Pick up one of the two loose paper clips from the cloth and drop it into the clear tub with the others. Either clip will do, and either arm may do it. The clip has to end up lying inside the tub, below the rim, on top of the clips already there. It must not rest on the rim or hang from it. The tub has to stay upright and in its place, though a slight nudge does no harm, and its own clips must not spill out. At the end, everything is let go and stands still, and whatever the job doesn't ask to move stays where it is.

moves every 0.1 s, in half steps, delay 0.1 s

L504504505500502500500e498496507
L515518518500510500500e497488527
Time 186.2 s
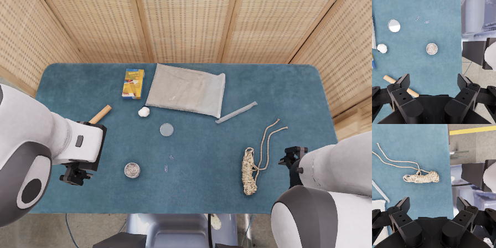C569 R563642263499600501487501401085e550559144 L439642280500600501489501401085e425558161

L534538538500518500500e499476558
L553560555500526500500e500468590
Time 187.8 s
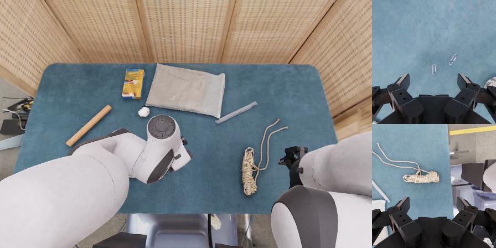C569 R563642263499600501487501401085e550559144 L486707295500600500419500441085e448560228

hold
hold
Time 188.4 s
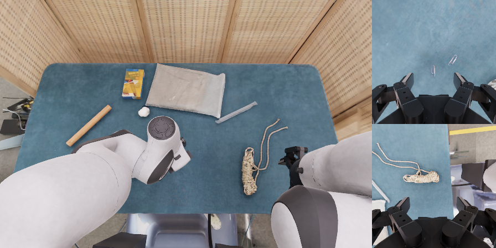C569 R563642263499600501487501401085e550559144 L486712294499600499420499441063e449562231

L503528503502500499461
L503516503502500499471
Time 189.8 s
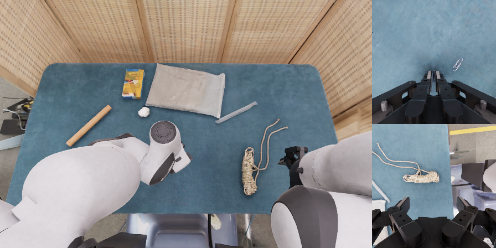C569 R563642263499600501487501401085e550559144 L486717295499600500420499441007e452564235

L488438496500500500493
L476418492
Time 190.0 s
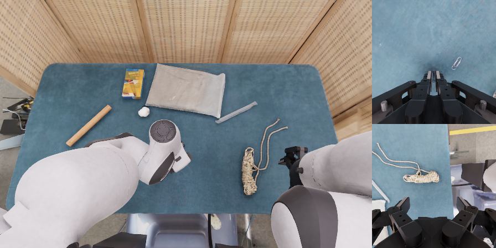C569 R563642263499600501487501401085e550559144 L486712295500600500420499441007e449562231

L479444491
L493484494
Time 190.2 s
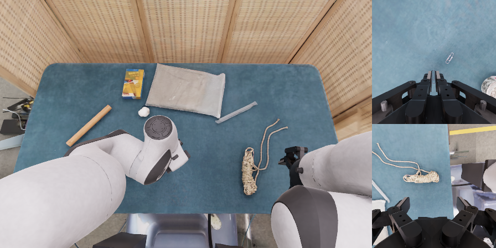C569 R563642263499600501487501401085e550559144 L483704294499600500420499441007e446559226

L506512498
L505506502
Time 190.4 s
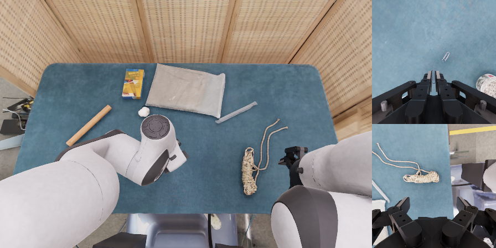C569 R563642263499600501487501401085e550559144 L483706294499600499419499441007e446558225

L503496501
hold
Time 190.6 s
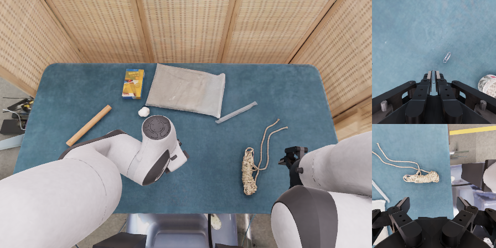C569 R563642263499600501487501401085e550559144 L483705294499600500419499441007e446558226

hold
hold
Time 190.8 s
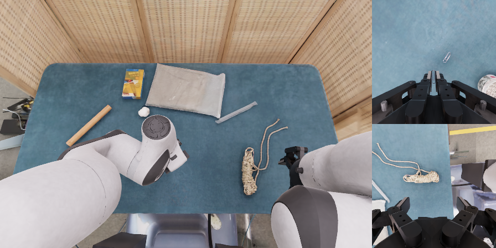C569 R563642263499600501487501401085e550559144 L483705294499600500420499441007e446558225

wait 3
L480496493
L461490487
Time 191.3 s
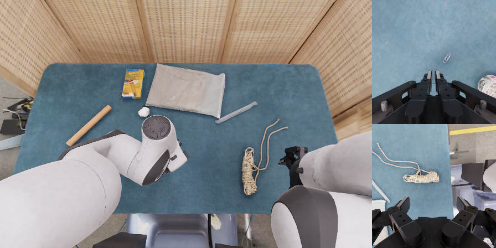C569 R563642263499600501487501401085e550559144 L483705293499600499420499440007e445558225

L437488481
L432490479
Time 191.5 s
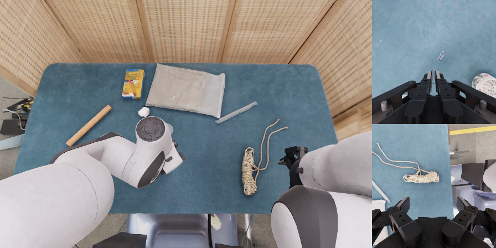C569 R563642263499600501487501401085e550559144 L476704291499600499420499440007e442556222

L448496481
L451498482
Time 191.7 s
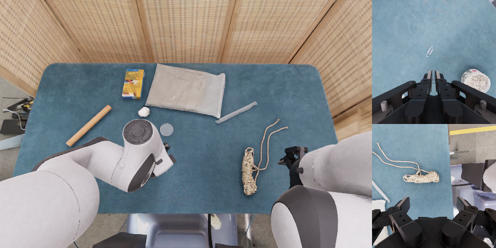C569 R563642263499600501487501401085e550559144 L470703289499600499420499440007e440555219

L443498481
L446500482
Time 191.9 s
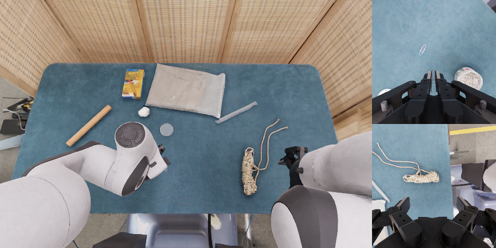C569 R563642263499600501487501401085e550559144 L465703287499600499420499440007e438554217

L446502482
L446506482
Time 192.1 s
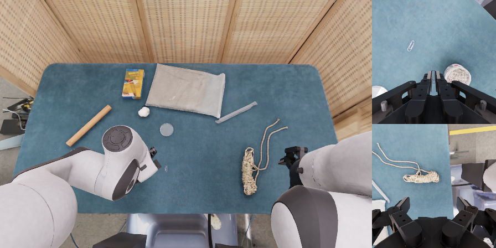C569 R563642263499600501487501401085e550559144 L460703285500600499420499440007e436553215

L447508484
L455510487
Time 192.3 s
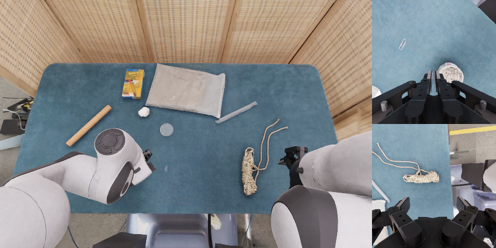C569 R563642263499600501487501401085e550559144 L453704283500600499420499440007e435553214

L466514489
L471518492
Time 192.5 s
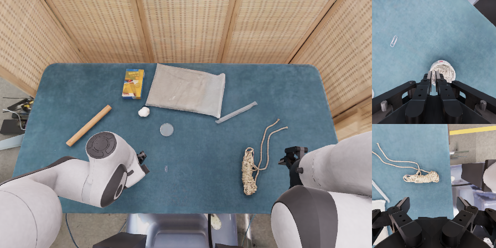C569 R563642263499600501487501401085e550559144 L450705282500600499420499440007e434553214

L477516496
L494512500
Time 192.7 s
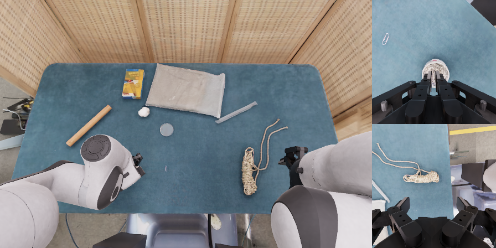C569 R563642263499600501487501401085e550559144 L448707281500600500420499440007e433553215

L498508501
L499506503500500500521
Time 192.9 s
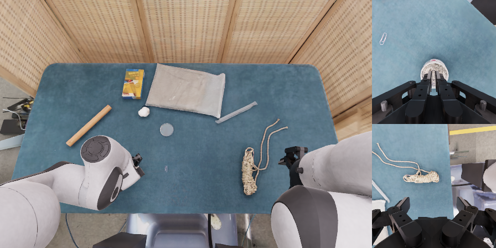C569 R563642263499600501487501401085e550559144 L447707281500600500420499440007e434553216

L499506503500500500521
L501496502500500500532
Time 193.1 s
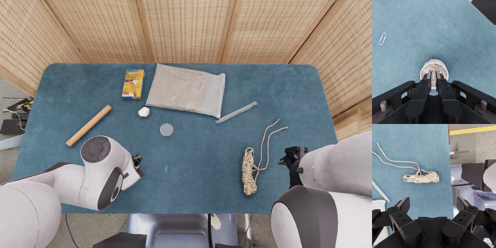C569 R563642263499600501487501401085e550559144 L447708281500600500420499440017e434554216

L501488502500500500523
L501454502500500500534
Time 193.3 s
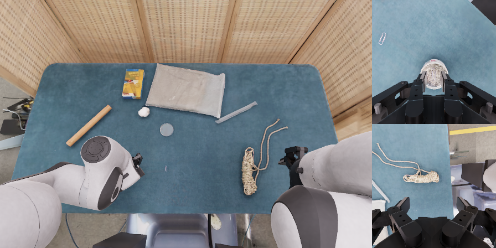C569 R563642263499600501487501401085e550559144 L448707281500600500420500440035e433553215

L498426501500500500525
L497400499500500500540
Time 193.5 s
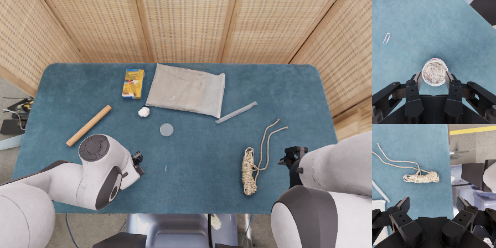C569 R563642263499600501487501401085e550559144 L448700282500600500420500440053e430552207

L496398495498500501533
L499442496498500501524
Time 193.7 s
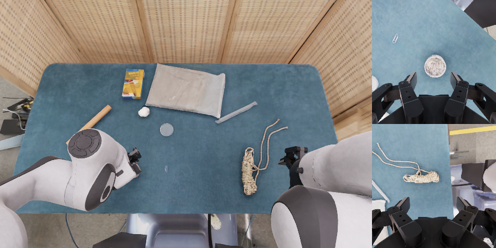C569 R563642263499600501487501401085e550559144 L448689281500600500420500440070e427551196

L498484501499500503515
L498512501499500503506
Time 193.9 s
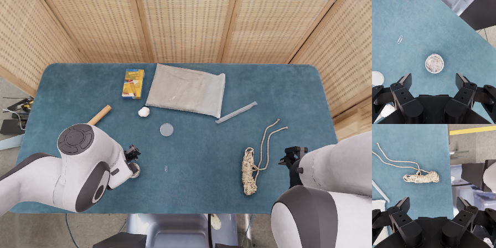C569 R563642263499600501487501401085e550559144 L447686281500600499420500440085e425551192

L500506504
L500496504
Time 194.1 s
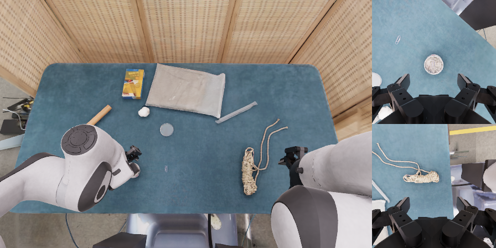C569 R563642263499600501487501401085e550559144 L448687281500600500420499440085e426551193

hold
hold
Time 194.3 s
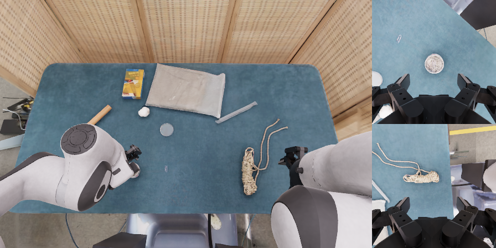C569 R563642263499600501487501401085e550559144 L447687281499600500420499440085e426551193

hold
hold
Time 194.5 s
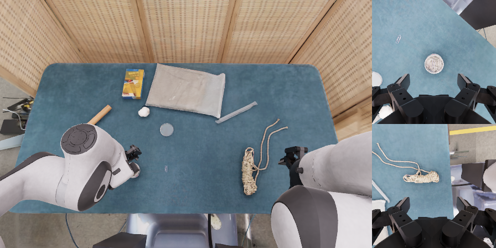C569 R563642263499600501487501401085e550559144 L447687281499600500420499440085e426551193

hold
hold
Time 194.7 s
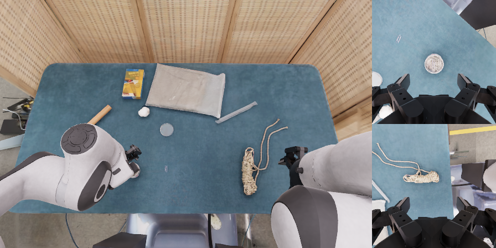C569 R563642263499600501487501401085e550559144 L447687281499600500420499440085e426551193

hold
hold
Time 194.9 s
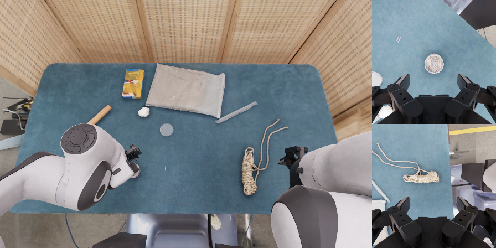C569 R563642263499600501487501401085e550559144 L447687281499600500420499440085e426551193

hold
hold
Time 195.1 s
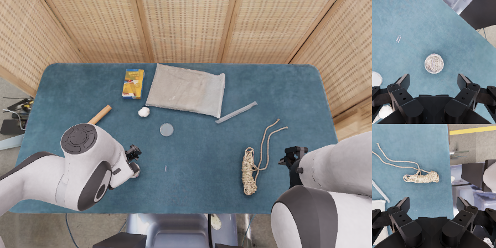C569 R563642263499600501487501401085e550559144 L447687281499600500420499440085e426551193

hold
hold
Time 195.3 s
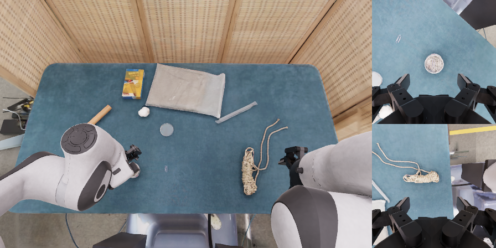C569 R563642263499600501487501401085e550559144 L447687281499600499420499440085e426551193

hold
hold
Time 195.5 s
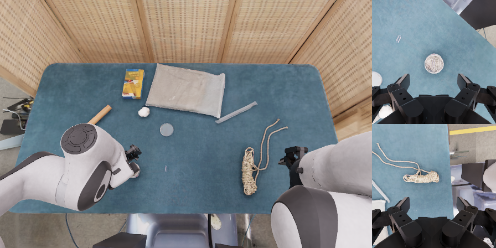C569 R563642263499600501487501401085e550559144 L447687281499600500420499440085e426551193

done
